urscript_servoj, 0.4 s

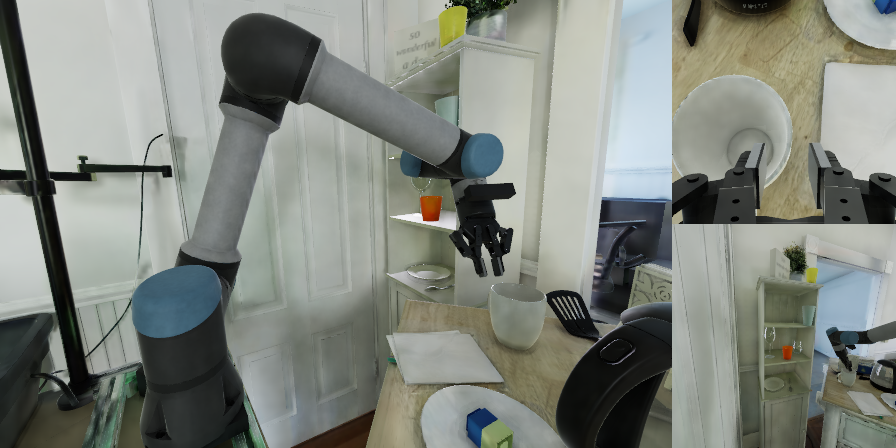R joints -198 -69 94 -108 -119 104, 558 -164 227, -25 -44 -87, -87 50 0, 26. Camera 7 -458 434, 51 84 -18, 85 -53 -4
servoj([-3.4501, -1.2092, 1.6404, -1.8864, -2.0829, 1.8157])
rq_move(177)

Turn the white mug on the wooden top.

servoj([-3.4709, -1.1993, 1.6907, -1.9546, -2.0855, 1.7913])
